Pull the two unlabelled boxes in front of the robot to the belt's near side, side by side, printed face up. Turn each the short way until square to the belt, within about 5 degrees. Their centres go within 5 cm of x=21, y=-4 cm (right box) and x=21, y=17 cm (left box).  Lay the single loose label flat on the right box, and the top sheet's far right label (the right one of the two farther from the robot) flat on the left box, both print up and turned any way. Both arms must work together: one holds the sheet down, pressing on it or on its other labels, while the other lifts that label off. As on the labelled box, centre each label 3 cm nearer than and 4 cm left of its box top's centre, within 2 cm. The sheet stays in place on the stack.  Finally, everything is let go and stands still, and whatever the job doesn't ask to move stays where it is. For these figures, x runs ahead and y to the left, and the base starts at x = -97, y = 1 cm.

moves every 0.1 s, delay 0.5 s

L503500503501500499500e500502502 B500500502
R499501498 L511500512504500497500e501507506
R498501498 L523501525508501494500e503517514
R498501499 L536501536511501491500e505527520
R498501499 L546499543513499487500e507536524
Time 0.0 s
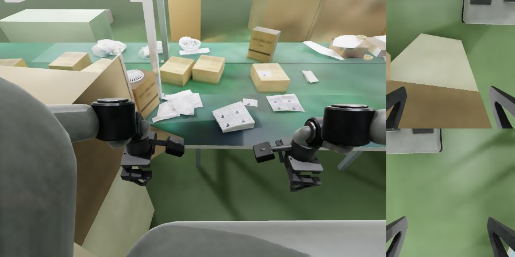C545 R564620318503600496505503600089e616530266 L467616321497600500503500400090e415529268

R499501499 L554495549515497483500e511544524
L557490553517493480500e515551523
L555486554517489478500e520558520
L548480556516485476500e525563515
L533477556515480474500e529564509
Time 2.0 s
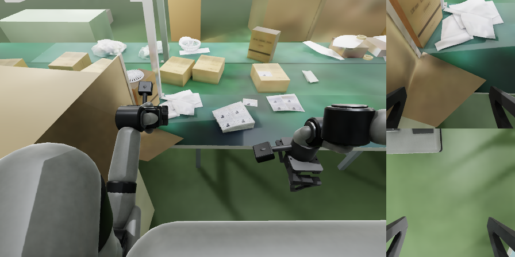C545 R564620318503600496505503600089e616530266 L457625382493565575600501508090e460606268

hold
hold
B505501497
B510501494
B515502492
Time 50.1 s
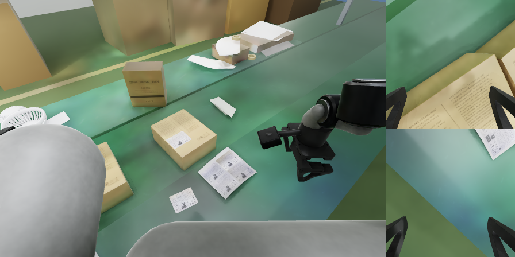C545 R562604318503600496504504600089e614519263 L361635335524593529597475499090e415568267

L501505500
L501504499
L501502500
hold
hold
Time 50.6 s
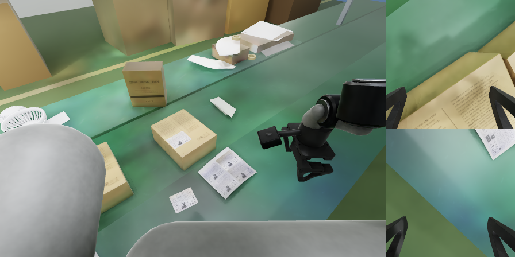C545 R562604318503600496504504600089e614519263 L361638335524593529597476499090e415569268

hold
hold
hold
hold
hold
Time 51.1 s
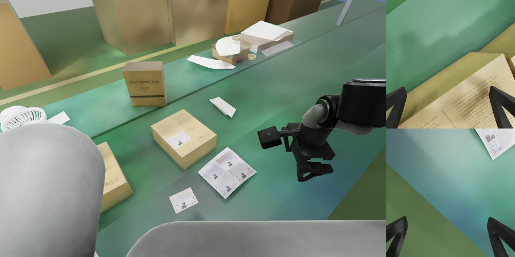C545 R562604318503600496504504600089e614519263 L361639335524593529597475499090e416569268

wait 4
L502498497
L503498495500500499500
L504499492500499497500
L505499490500499497500
L506500486499498496500
L506501485499498496500
L505500485499498496500
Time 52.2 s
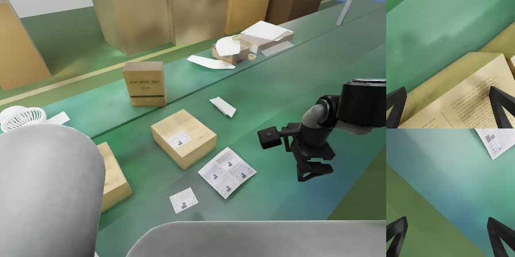C545 R562604318503600496504504600089e614519263 L362639335524593529597476498090e416570267

L506502483498497496500
L506503488498498496500
L506504489499498496500
L506503489499498497500
L507504487498498497500e496499487
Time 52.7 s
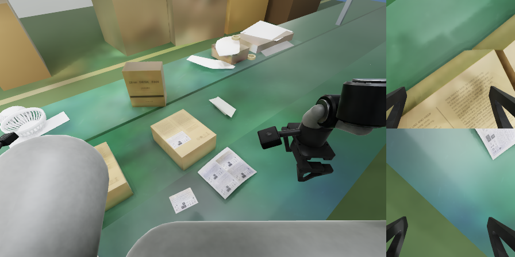C545 R562604318503600496504504600089e614519263 L362637331525592531597474500090e415572261

L507504490498499497500e496496491
L505505490498499497500
L506505490498499497500
L506506488499498497500
L506506488499498497500
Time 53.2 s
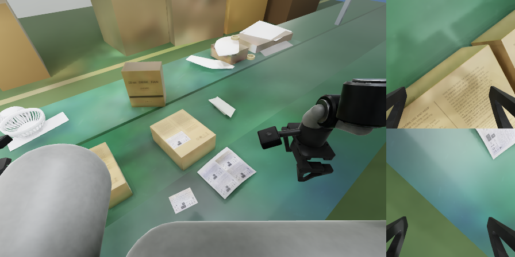C545 R562604318503600496504504600089e614519263 L363636328525591532596473502090e414573257

L506506490498498497500
L507507493498499497500
L507507494498499497500
L507507494498499497500
L507507494498499497500
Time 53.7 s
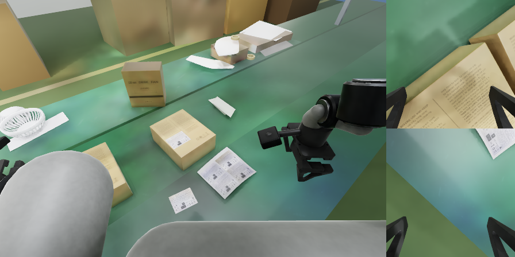C545 R562604318503600496504504600089e614519263 L363635326525591532596473503090e413573254

L506506494498500497500
L506506494498500497500
L506506495499500497500
L506506495499499497500
L506506495
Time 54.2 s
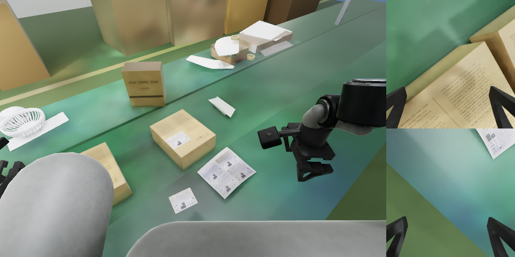C545 R562604318503600496504504600089e614519263 L363635325525592532596473504090e413573254

L506506495
L506506496
L506506496
L506506496
L506506496
L506506496
L506506496
L501504502
L496501509
L499485512
L504467515
L513458520503501502500
L518457522505501504500
L526471520506502504500
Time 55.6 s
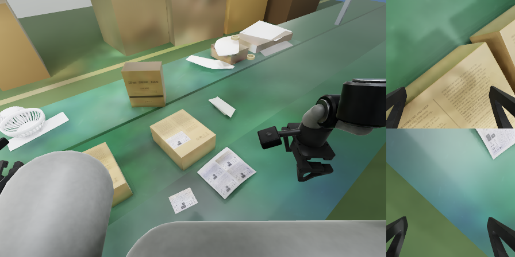C545 R562604318503600496504504600089e614519263 L362637326527591530595470506090e413572255

L530489515505501504500e505513489
L531496514505500504500
L531495514506500503500
L530490516507500504500
L530490517507501505500
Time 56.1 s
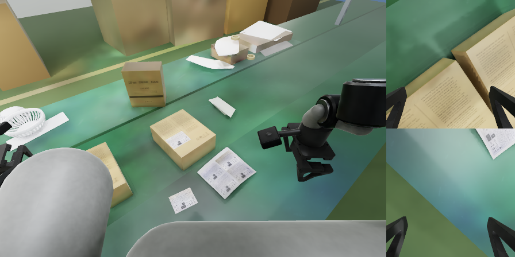C545 R562604318503600496504504600089e614519263 L372623334525591534596472504090e413573254

L530491516507501505500
L528490515507500505500
L528489516507500505500
L528490516507499505500
L531491517507500504500
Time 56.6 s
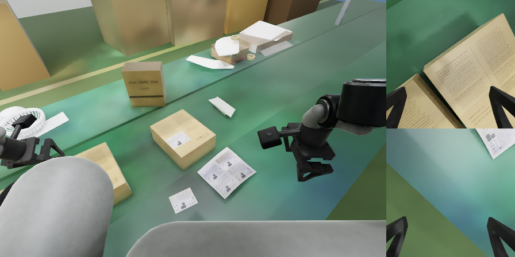C545 R562604318503600496504504600089e614519263 L390623341521588542597476501090e419582251

L530490517507500504500
L529489516507500505500
L529488517507500505500
L529489517507500505500
L528488517507499505500
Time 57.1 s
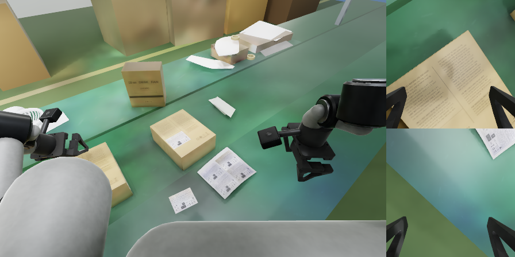C545 R562604318503600496504504600089e614519263 L405622346517586549598482499090e427591251

L529487517507499505500
L529488517507499504500
L528488517507499504500
L528487517508500505500
L526487516508500505500
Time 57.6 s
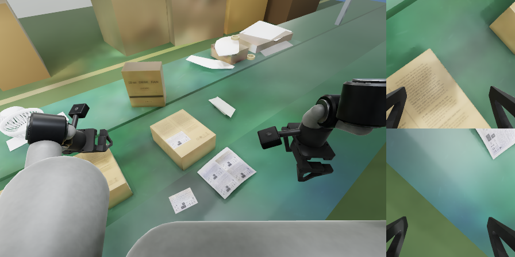C545 R562604318503600496504504600089e614519263 L422621353511582556599488497090e438599254

L514488511506499504500
L509491508504499503500e505500503
L508490510504499503500e504499504
L512490510504500503500
L509490509504500503500
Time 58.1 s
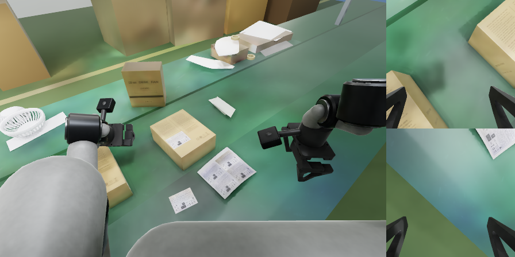C545 R562604318503600496504504600089e614519263 L439619360508577564600494495090e449604256

L505490508504499503500
L502490507504499503500
L502490507504499502500
L500490506503499502500
L500491505503499502500
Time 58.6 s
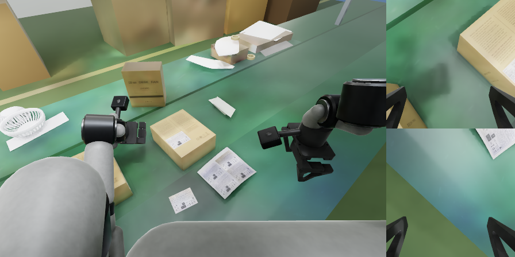C545 R562604318503600496504504600089e614519263 L446620362506575566600496495090e454606257

L499491505503499503500
L500491506503499503500
L499491505503499502500
L496491504e494497501
L495492503e492496501
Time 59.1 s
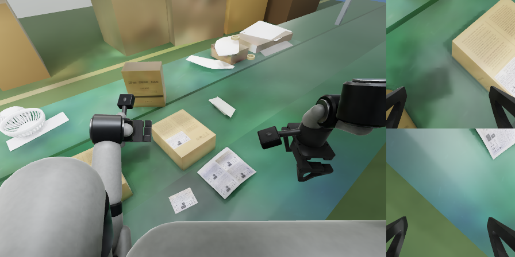C545 R562604318503600496504504600089e614519263 L449619364505573568600498495090e457606258

L494492503
L492492503
L494492504
L495494502
L498495502
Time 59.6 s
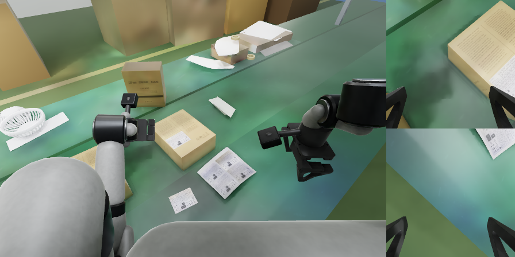C545 R562604318503600496504504600089e614519263 L452618365505572569600498495090e457606258

L498497501
L499497501
L499498500
hold
hold
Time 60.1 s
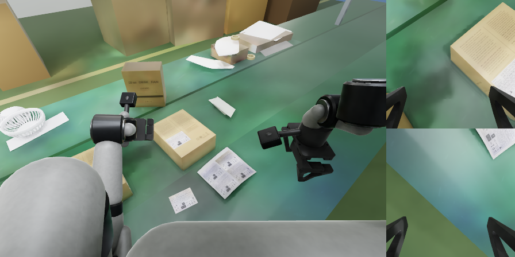C545 R562604318503600496504504600089e614519263 L450617365503572570600499496090e456606258

hold
B499500506
B498499512
B497499516
B496498518
B495498519
B495498519
B495498519
B495498519
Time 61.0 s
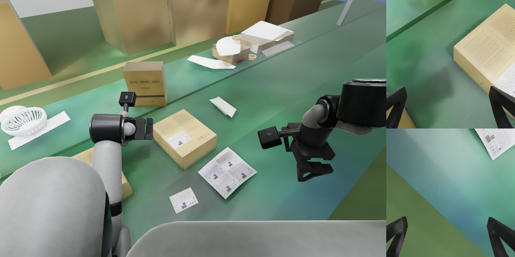C545 R561604318503600496503504600089e613519263 L448617365502571570600500497090e456606257

B495498519
B495498518
B495498518
B495498518
B495498519
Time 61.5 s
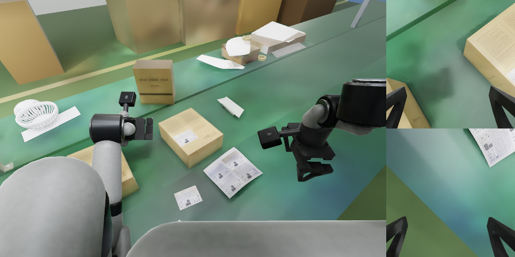C545 R564604319503600496503504600089e616520265 L450617365502571570600500498090e458607258

B495498519
B495498519
B495498519
B495498519
B494498519
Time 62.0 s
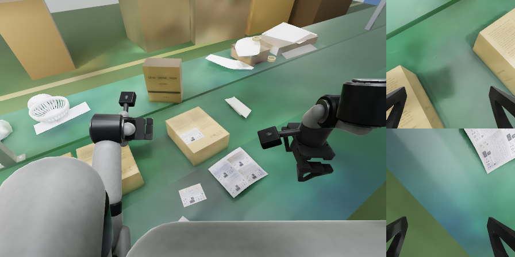C545 R563605316503600496503504600089e615521262 L450618363502571570600500497090e457607256

B494498519
B494498519
B495498519
B495498519
B495498518
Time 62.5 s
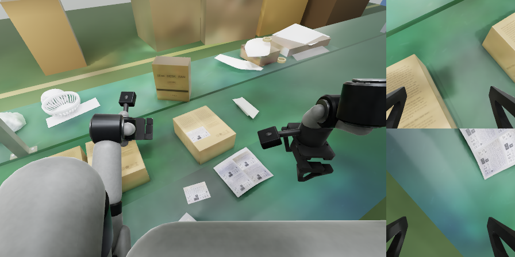C545 R565607319503600496503504600089e618522265 L452620365502571570600500498090e460609258

B495498518
B495498518
B495498519
B495498519
B495498519
